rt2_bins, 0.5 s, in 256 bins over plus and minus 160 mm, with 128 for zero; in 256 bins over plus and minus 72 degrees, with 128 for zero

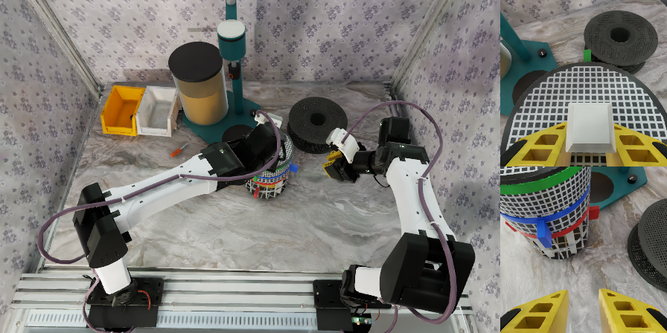R 314 -246 175, 39 62 -68, 85 -53 0, 22. L 341 -77 217, 71 -28 -65, -38 -93 -1, 22. Camera -84 -49 877, 48 2 -88, 1 -100 -2

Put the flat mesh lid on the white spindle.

0 128 128 128 128 128 128 193 129 129 127 128 127 129 160
